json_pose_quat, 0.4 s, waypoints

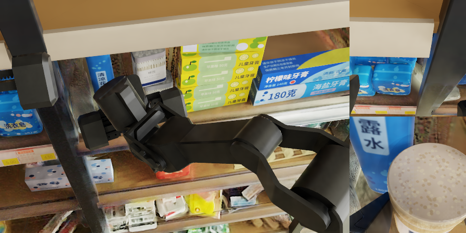R 446 62 48, 80 15 -59, 19 -98 2, 43. L 354 230 286, 78 0 -63, 1 -100 1, 85. Camera -33 45 731, 54 -8 -84, -15 -99 0
{"right": {"position": [0.446, 0.062, 0.048], "rotation": [0.036, -0.886, -0.090, -0.453], "gripper": 0.043}, "left": {"position": [0.354, 0.230, 0.286], "rotation": [0.001, 0.903, 0.007, 0.429], "gripper": 0.085}}

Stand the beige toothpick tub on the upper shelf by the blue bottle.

{"right": {"position": [0.445, 0.063, 0.042], "rotation": [0.036, -0.886, -0.089, -0.454], "gripper": 0.036}, "left": {"rotation": [0.001, 0.903, 0.007, 0.430]}}
